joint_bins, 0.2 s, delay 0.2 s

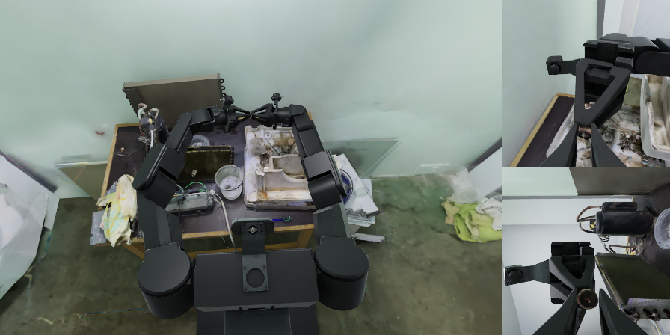R joints -56 8 26 -42 -116 -4 74, 624 -25 263, 9 100 0, 0 0 -100, 19. L joints 66 -17 -55 45 56 -55 -14, 619 -2 272, 26 -94 -22, -97 -26 -1, 12. Camera -119 -3 1198, 48 0 -88, -4 -100 -2

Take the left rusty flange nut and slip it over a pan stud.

128 128 128 128 128 128 128 0 128 127 128 128 129 128 127 61
